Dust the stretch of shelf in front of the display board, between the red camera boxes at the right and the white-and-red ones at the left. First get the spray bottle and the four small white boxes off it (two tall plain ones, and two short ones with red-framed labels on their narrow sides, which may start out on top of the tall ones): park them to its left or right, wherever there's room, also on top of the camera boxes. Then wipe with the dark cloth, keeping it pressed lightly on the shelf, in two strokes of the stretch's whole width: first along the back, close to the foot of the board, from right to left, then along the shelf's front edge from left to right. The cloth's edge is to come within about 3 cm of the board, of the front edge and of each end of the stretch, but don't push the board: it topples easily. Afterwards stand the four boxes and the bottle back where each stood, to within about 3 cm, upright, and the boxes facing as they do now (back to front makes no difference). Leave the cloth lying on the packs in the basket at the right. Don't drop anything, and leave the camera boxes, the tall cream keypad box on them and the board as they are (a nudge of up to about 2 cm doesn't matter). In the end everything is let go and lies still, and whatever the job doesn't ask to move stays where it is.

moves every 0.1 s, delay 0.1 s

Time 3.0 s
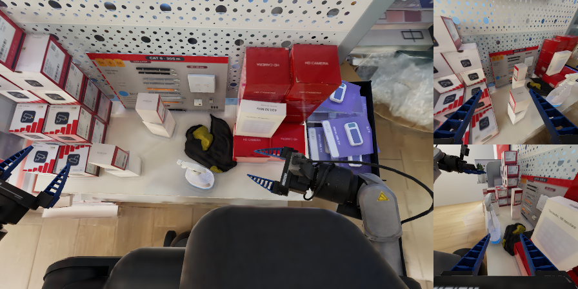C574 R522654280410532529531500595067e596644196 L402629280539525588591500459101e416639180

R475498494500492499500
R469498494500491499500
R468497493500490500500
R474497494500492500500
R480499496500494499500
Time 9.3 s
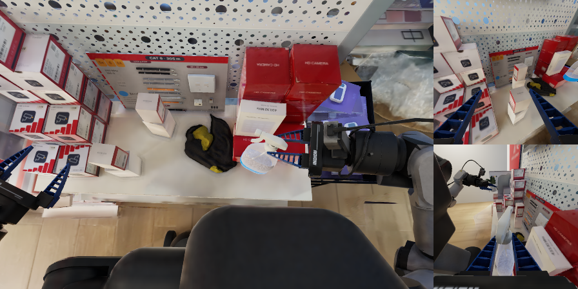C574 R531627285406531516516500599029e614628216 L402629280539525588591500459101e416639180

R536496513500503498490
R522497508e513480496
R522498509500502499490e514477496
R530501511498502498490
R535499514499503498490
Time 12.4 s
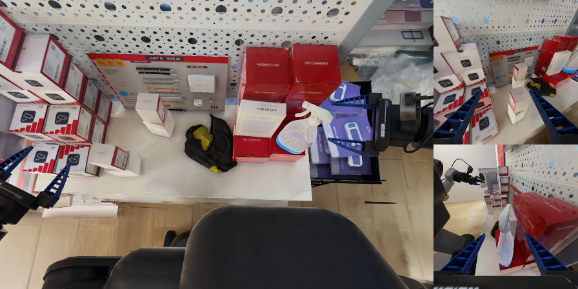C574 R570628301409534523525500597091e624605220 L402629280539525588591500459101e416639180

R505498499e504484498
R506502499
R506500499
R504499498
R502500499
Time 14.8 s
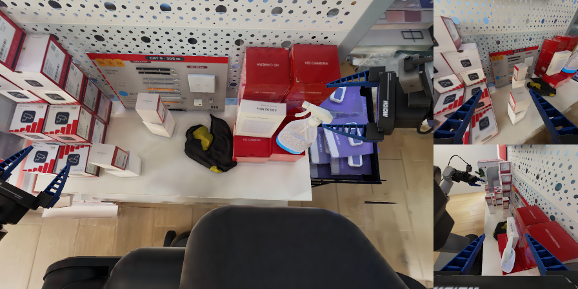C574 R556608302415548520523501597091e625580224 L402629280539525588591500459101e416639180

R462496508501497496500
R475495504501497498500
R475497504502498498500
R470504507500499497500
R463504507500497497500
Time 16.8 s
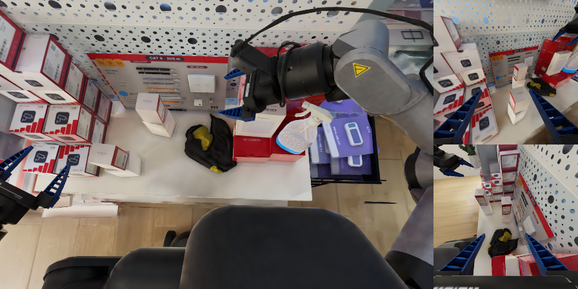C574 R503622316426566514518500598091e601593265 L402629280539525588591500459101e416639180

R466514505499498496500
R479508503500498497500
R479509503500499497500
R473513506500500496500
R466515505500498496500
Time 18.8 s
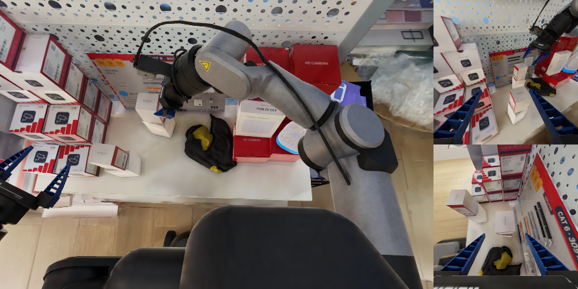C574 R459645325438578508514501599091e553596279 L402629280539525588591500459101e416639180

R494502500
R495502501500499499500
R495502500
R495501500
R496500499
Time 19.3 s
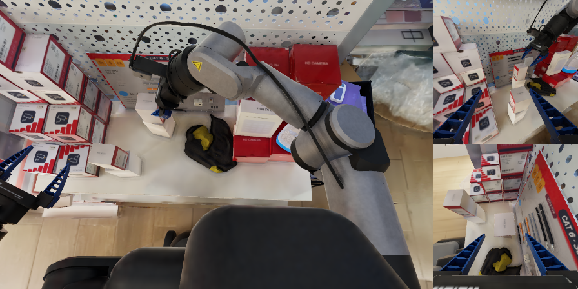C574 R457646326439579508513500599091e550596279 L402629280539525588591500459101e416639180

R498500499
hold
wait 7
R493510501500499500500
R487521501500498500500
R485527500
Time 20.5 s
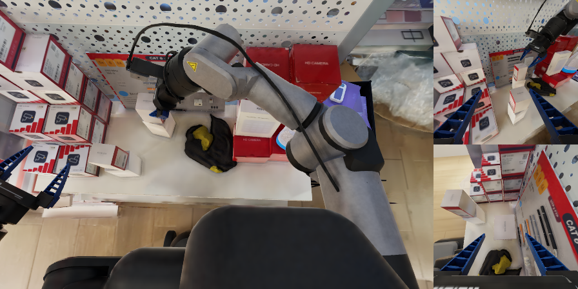C574 R454649326438578508512499599091e547596278 L402629280539525588591500459101e416639180

R485526500499499499500
R491517500
R492511501
R492511502
R494507500
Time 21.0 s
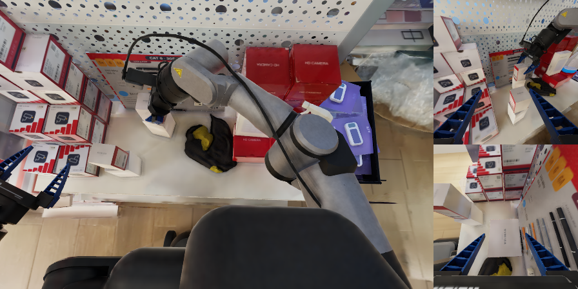C574 R448659327439579506510500600091e537600276 L402629280539525588591500459101e416639180

R498501500
R500499501500500501460
R500499501500500501460
R501500500500500500460
R501500500500500500475
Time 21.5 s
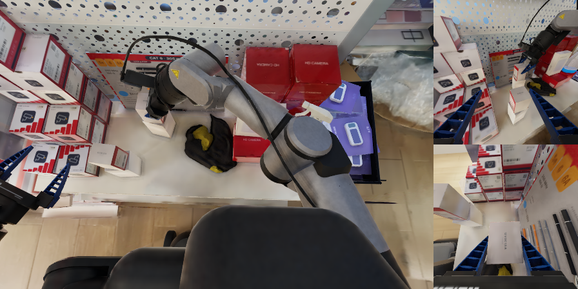C574 R447660327439579506510500600056e535600275 L402629280539525588591500459101e416639180

R501500500500500500482
R501501501500500500484
R500501500500500500484
R500500500500501500484
R500493500
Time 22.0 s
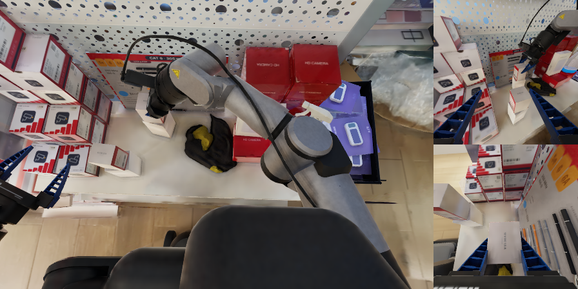C574 R447660327439579506510500599050e535600275 L402629280539525588591500459101e416639180

R500487500
R500481501
R499478500
R499485500
R498494500e500492501
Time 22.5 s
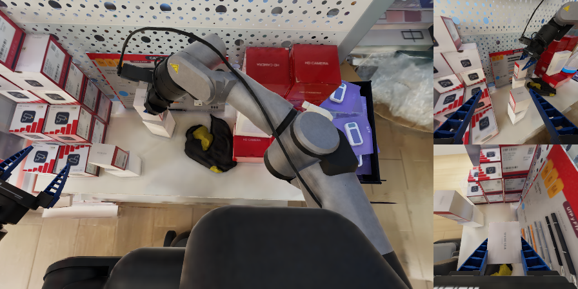C574 R448653327439579507511500599050e537597276 L402629280539525588591500459101e416639180

Re499494500
R501499502
R501498501
hold
hold
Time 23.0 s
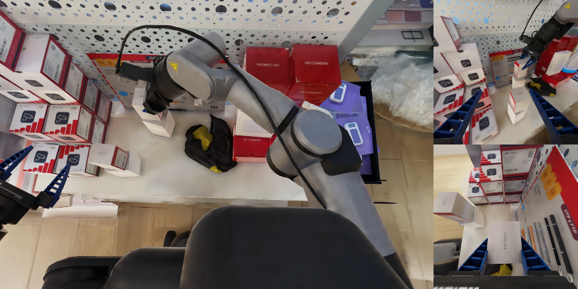C574 R447652326439579507510500599050e538595276 L402629280539525588591500459101e416639180

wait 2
R512500492
R524501483500502500490
R521504487
R520505485500501499490
R525504482
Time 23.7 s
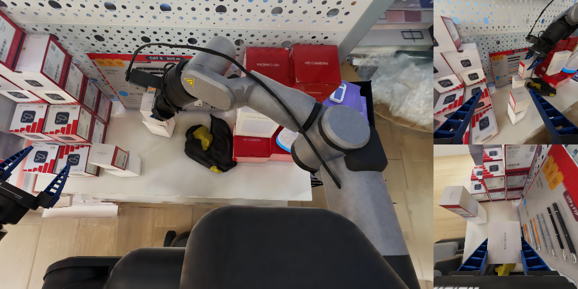C574 R455652320439579508514500599050e552597279 L402629280539525588591500459101e416639180

R531506479500502499490
R521504486
R520505485501501499490
R525506482
R530509478500502500490
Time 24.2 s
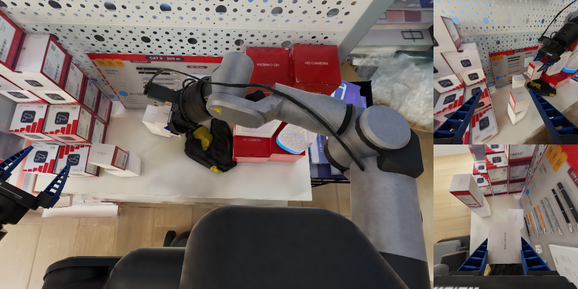C574 R466654312440579511517500598050e567597278 L402629280539525588591500459101e416639180

R520507485
R520508484
R524508481500502500490
R529511479500503500490
R519508485e521509491
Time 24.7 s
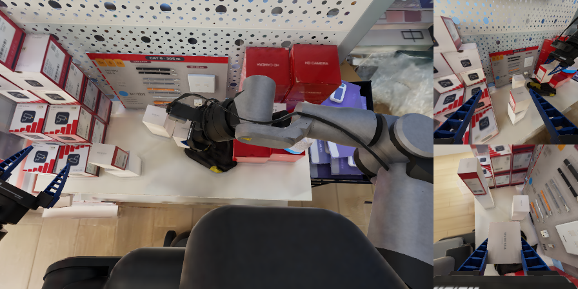C574 R478657303440579513521500598050e582598275 L402629280539525588591500459101e416639180

R520509484500501500490e520510490
R524509481500502500490
R528512478499503500490
R518509485
R519509484500501500490
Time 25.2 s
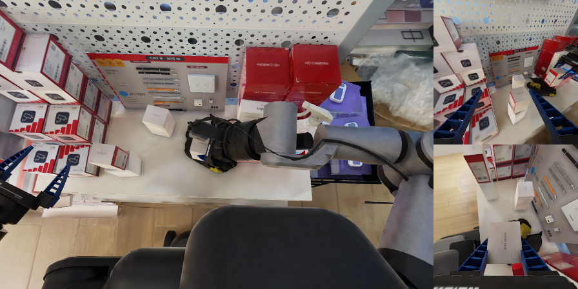C574 R490662293441579515525500597050e595601267 L402629280539525588591500459101e416639180

R524510482501502500490
R529514478
R519509484499501500490e517508484
R519510485499502500490e518509482
R524512484500502500490
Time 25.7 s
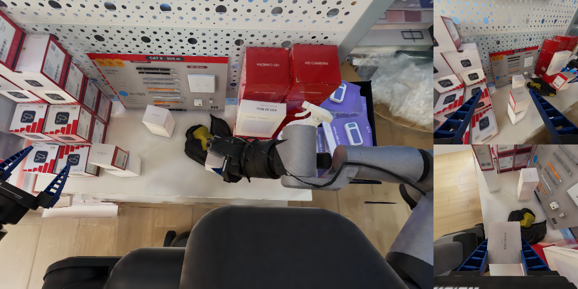C574 R501667285441579517528499596050e605602259 L402629280539525588591500459101e416639180

R529515480499503499490
R520510486
R520512487
R525515487500501500490
R531519484
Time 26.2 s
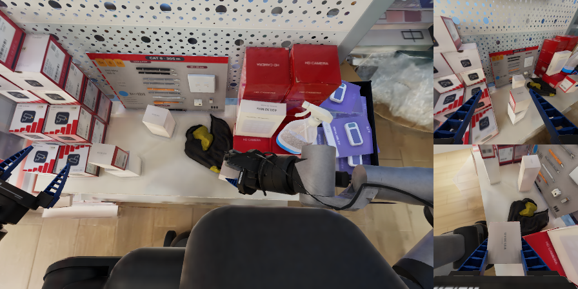C574 R511672278442579519530499595050e613602249 L402629280539525588591500459101e416639180

R521513488499501500490
R522514491500502500490e513499477
R526518492e514497474
R531523490
R522516494
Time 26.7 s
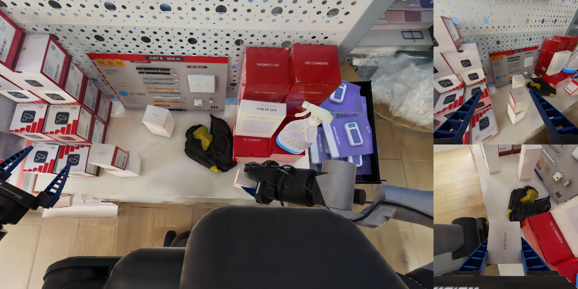C574 R524680273441578520532499595050e621600237 L402629280539525588591500459101e416639180

R516521496
R514528498500501500490
R512523497
R505515497
R500513499
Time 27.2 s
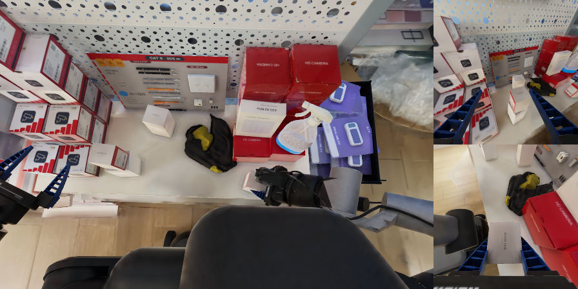C574 R531690272442579521533499594050e622600232 L402629280539525588591500459101e416639180

R500510499
R500504499
R500501499500500500540
R500501499500500500540
R500500499500500500532
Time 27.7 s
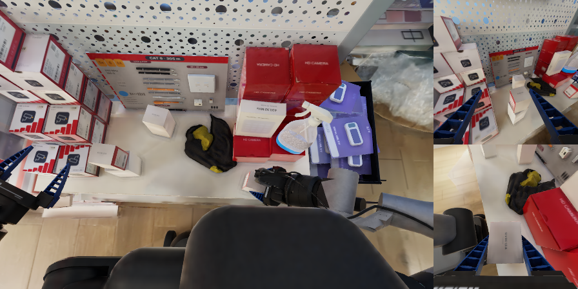C574 R531693271442579521533500594069e622602232 L402629280539525588591500459101e416639180

R500500500500500500513
hold
hold
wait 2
R507490497
R515480495
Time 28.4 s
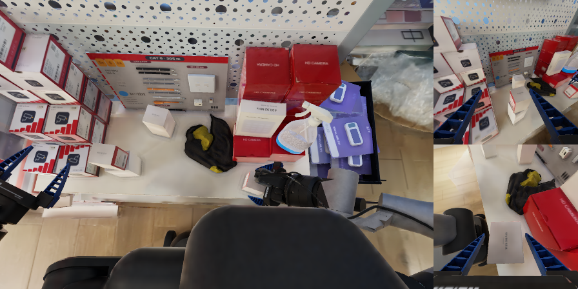C574 R531692271442579521533500594091e622601232 L402629280539525588591500459101e416639180

R520474494
R521473494
R513484497
R505495500
hold
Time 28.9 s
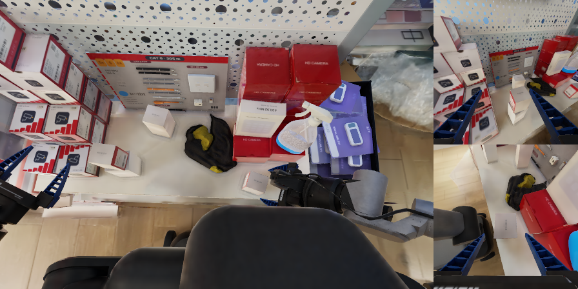C574 R539682269442579521533499594091e625587227 L402629280539525588591500459101e416639180

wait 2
R485494503500499503500
R471489506501499505500
R478491505501499503500
R478492504502498503500
R471490507502499505500
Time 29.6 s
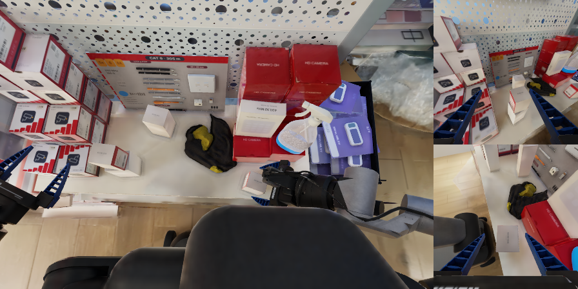C574 R531679270438576521532500595091e624591230 L402629280539525588591500459101e416639180

R465487507502498506500
R477492505501498503500
R477491506501498503500
R471490508502499505500e491524511
R466488510502498506500e488528512
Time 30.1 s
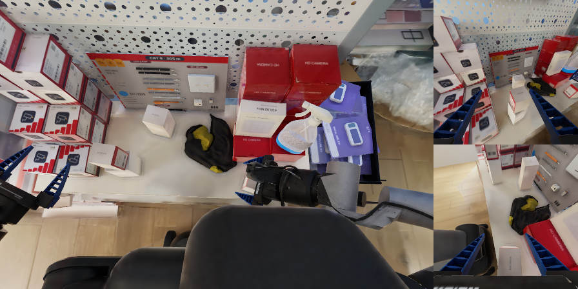C574 R517674274432570521530500595091e621599236 L402629280539525588591500459101e416639180

R478493506501499504500
R477492507501499503500
R471491508501498504500
R465487510502497505500
R478492507501499503500
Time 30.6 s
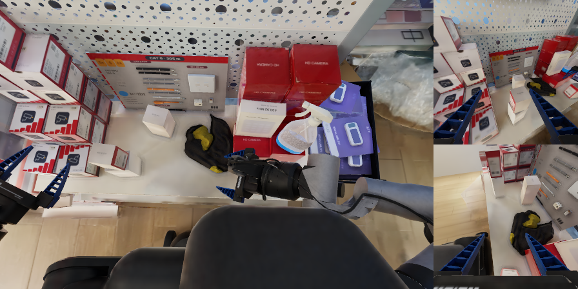C574 R502669278426564520526500596091e615610243 L402629280539525588591500459101e416639180

R477492506501498503500
R471492508501498504500
R465490508501497505500e477521515
R477493505501498503500
R476493504501499503500
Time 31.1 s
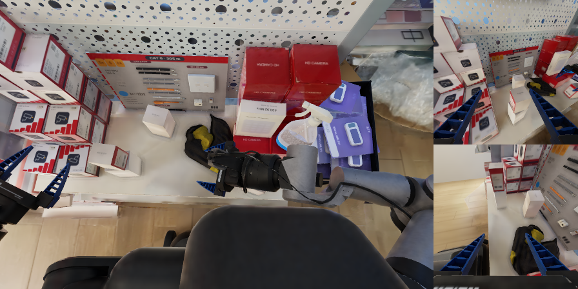C574 R488664281421558518522500597091e606618250 L402629280539525588591500459101e416639180

R470494504501498503500
R464491504501497504500
R476494504
R476495503501499502500
R470495503501499502500
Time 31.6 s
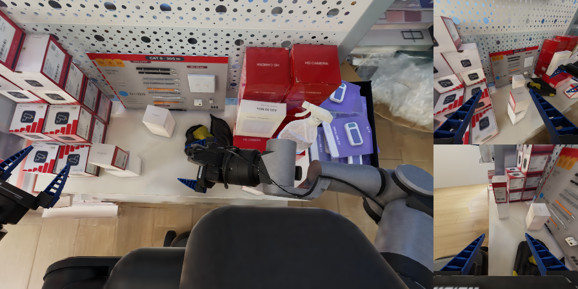C574 R474661283417554516519500598091e596624256 L402629280539525588591500459101e416639180

R464493501500498503500
R476495501e478513503
R476496501501499502500e477514501
R469495502500499503500
R464494501500499503500
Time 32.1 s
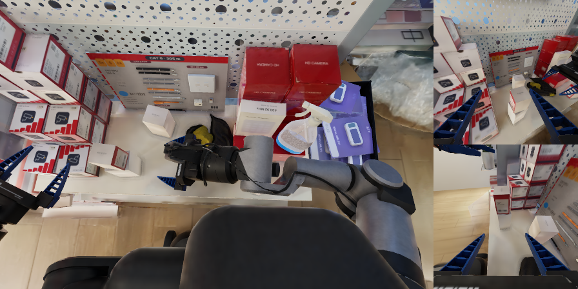C574 R459658284415550515517500599091e583629260 L402629280539525588591500459101e416639180

R476495501
R476496500500499502500
R471496503501499502500
R469494502501499503500e471508500
R475495502e476507498
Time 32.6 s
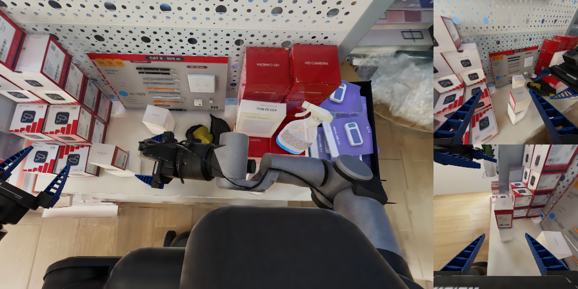C574 R444655285412546513515500599091e570632263 L402629280539525588591500459101e416639180

R481497502
R484498502500500501500
R487497502
R490498502
R491498501500500501500
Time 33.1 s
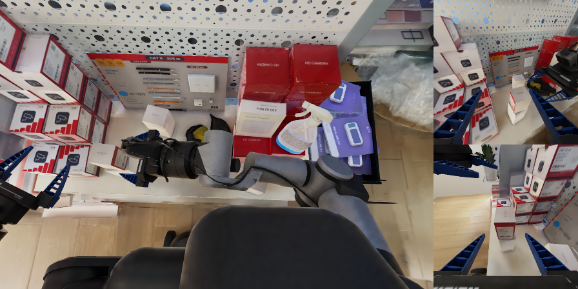C574 R436654285411544513515500599091e561633263 L402629280539525588591500459101e416639180

R493499501
R494500501e497494505
R494499501e498492506
R495500502501500500500
R495500502
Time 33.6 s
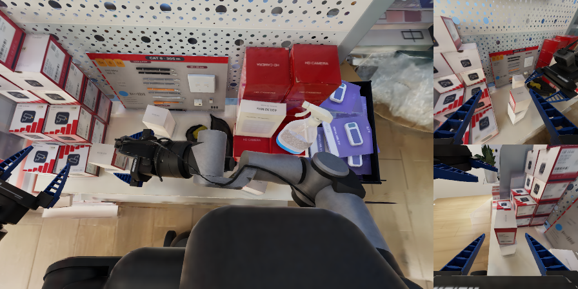C574 R432653286411543513515500599091e559631265 L402629280539525588591500459101e416639180

R496500501
hold
hold
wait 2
R491505502501499503500
R482510503501498505500
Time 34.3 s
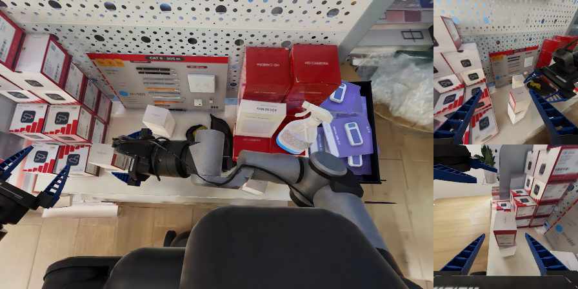C574 R430653286410542513514500599091e557631265 L402629280539525588591500459101e416639180

R479514502499499503500
R478512502
R486506501
R490505500
R489505501e491492505
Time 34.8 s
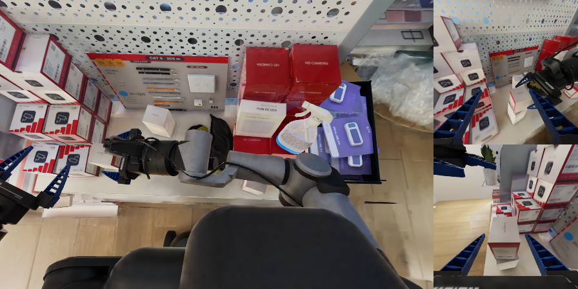C574 R421658288408538512513500599091e550631264 L402629280539525588591500459101e416639180

R492503500e494492505
R498501500
R500501499500499501460
R500501499500499501460
R501502501500500499460
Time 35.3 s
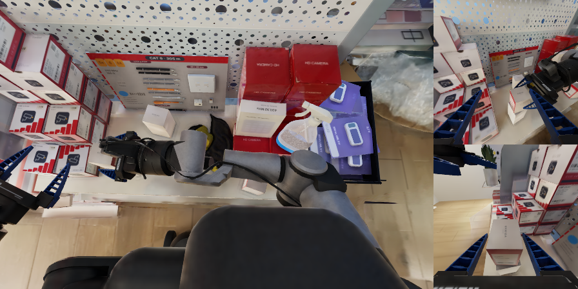C574 R419658288408537511512500599069e548629265 L402629280539525588591500459101e416639180

R501501501500501499475
R500500500500500500481
R500500499500500501482
R500501500500500500483
R500501500500500500483
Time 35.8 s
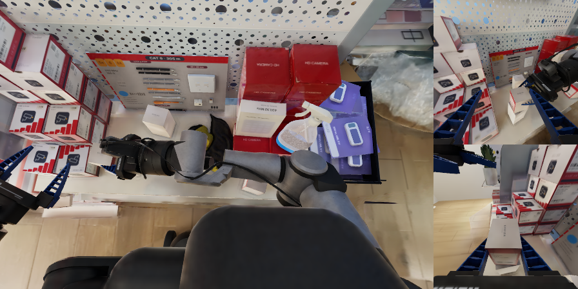C574 R419659288408537512513500599052e548629265 L402629280539525588591500459101e416639180

R500493501
R500486500
R500480500
R499477500
R499485501e500491507
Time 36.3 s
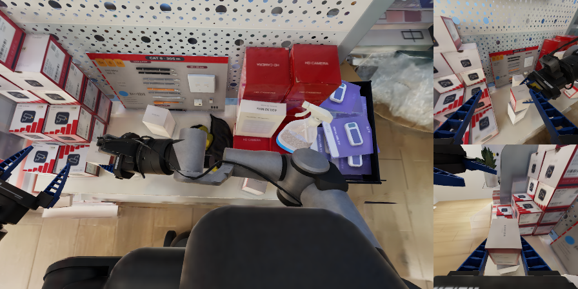C574 R419654288408538512513500599052e548628266 L402629280539525588591500459101e416639180

R499493501e500493505
hold
R499498500
R499497500
R499498500
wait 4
R515500497500500501490
R529502494500500502490
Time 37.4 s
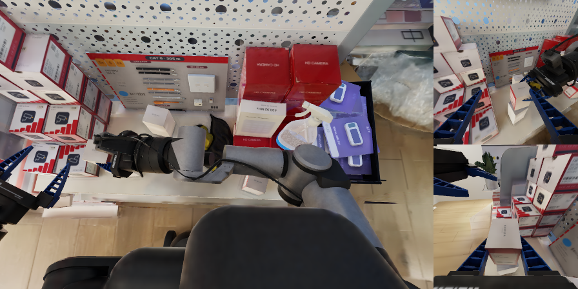C574 R420651288408537512512499599052e550626268 L402629280539525588591500459101e416639180

R523504497
R523505496499500502490
R530504494
R537507494500500502490
R524504495
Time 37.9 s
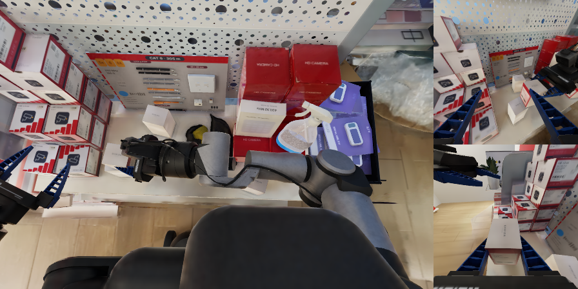C574 R434652285406533512512500599052e564630265 L402629280539525588591500459101e416639180

R524506495500500501490
R531504493500500502490
R537507493499500502490
R524505495
R524506495500500501490
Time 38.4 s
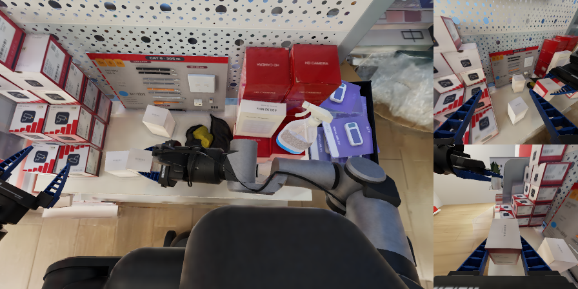C574 R448654282405530512512500599052e580630261 L402629280539525588591500459101e416639180

R530504492e530499485
R537508492499500501490e535495484
R524503496
R524505496499501501490
R530503492
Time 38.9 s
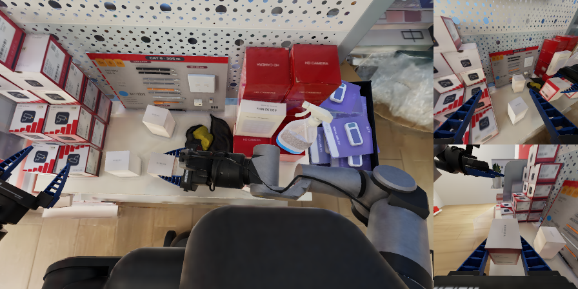C574 R461655279404527512512499599052e593627255 L402629280539525588591500459101e416639180

R537507492499502500490
R524504494
R524504494
R530502493500501501490
R537505493500502500490
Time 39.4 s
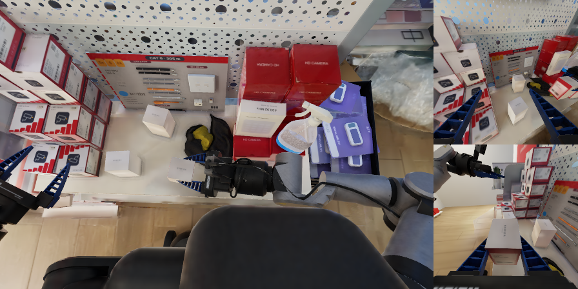C574 R476656276404525514514500599052e605620250 L402629280539525588591500459101e416639180

R524504494
R524503496500501500490
R530501495500502501490
R537504494499503499490
R524503495
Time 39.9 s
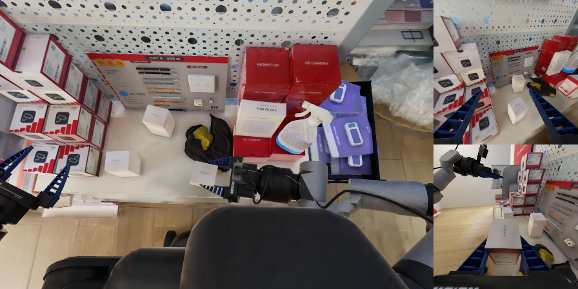C574 R493657273404524517518500598052e615606245 L402629280539525588591500459101e416639180

R524502497500501499490
R531499496500502499490
R537501496500503498490
R524501497
R524501498500502499490
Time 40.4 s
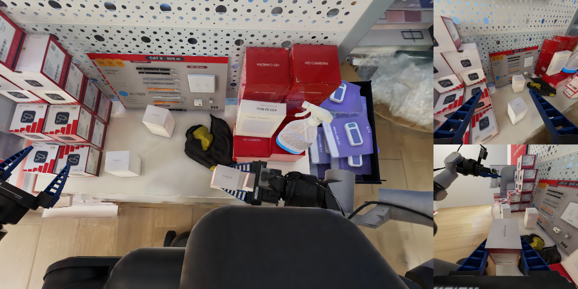C574 R505657271405525520520500598052e620596239 L402629280539525588591500459101e416639180

R532499498500503499490
R538501499499504498490
R525502500
R525502500
R532501498500502499490
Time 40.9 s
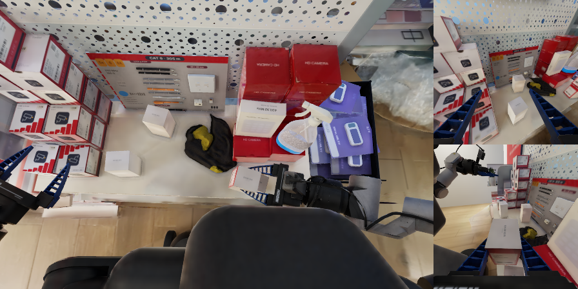C574 R519656269406526523524500597052e624587232 L402629280539525588591500459101e416639180

R538503500500504497490e507486474
R525502500499503498490e505493481
R525505500499503498490
R532506498499503498490
R539509499499504497490
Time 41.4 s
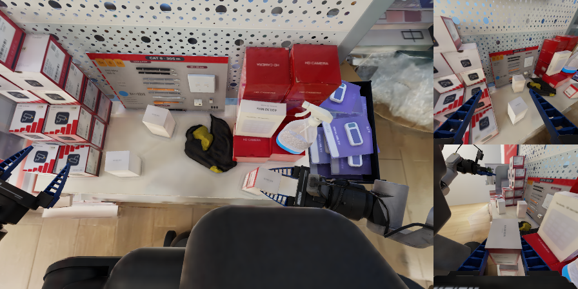C574 R534657269408528527527500596052e626582224 L402629280539525588591500459101e416639180

R525506499499503498490
R524510499499503498490
R530513499499503498490
R536518499498503497490
R523511499499502498490
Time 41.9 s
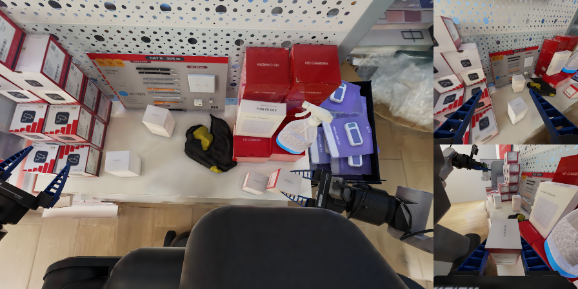C574 R551662268410531531532500595052e626580220 L402629280539525588591500459101e416639180

R520516500499503498490
R524522501499503498490
R528527501498504497490
R518517501499503498490
R514520501499502499490
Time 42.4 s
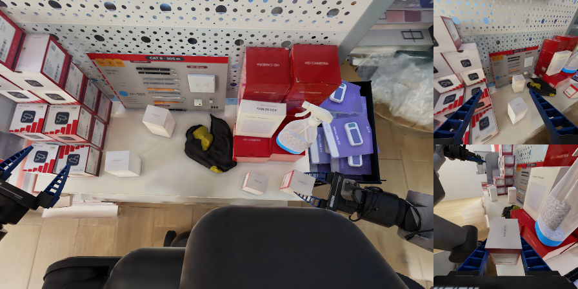C574 R560670268413535534536499593052e626584221 L402629280539525588591500459101e416639180

R516528503499503499490e500523501
R519534503498504498490e500526500
R513522500498503499490
R508524501
R508531503500502499490
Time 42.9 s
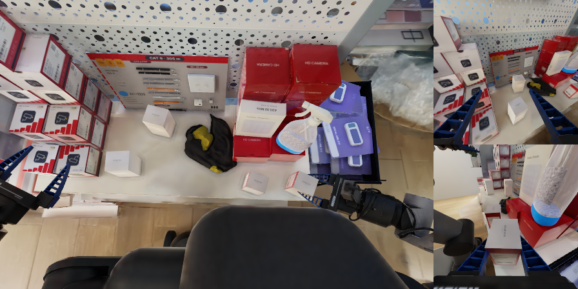C574 R567682270415537537540500592052e626593223 L402629280539525588591500459101e416639180

R505523501
R502514499
R502513500
R501509500
R501504499
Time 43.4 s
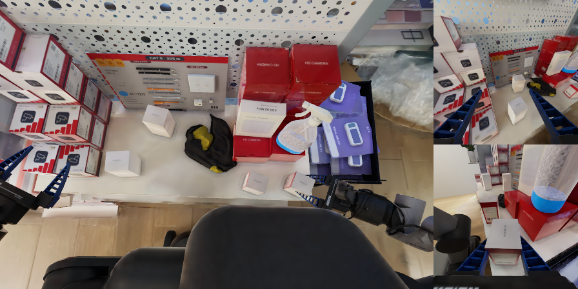C574 R569691270415537538541499591052e624601225 L402629280539525588591500459101e416639180

R502502499499500499540
R502502499499500499540
R501502500500500500531
R501502499500501500512
R501501499
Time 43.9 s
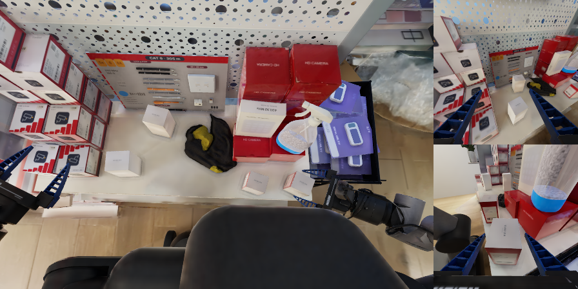C574 R569691270415537538541500591090e624601225 L402629280539525588591500459101e416639180

hold
hold
hold
R510496496
R517493493
R518494492
